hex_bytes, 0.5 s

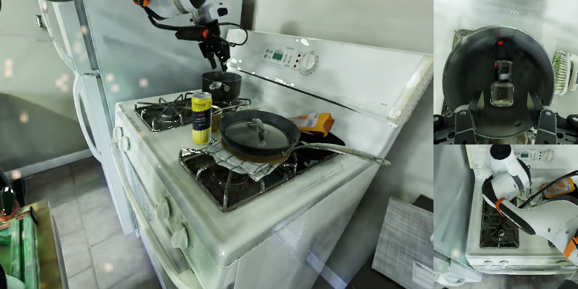R 18 180 854, 31 93 21, 68 -6 -73, 56. Camera 341, 2 53 85, 100 -4 0

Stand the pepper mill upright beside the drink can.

7FC7F79EF8008008005E2
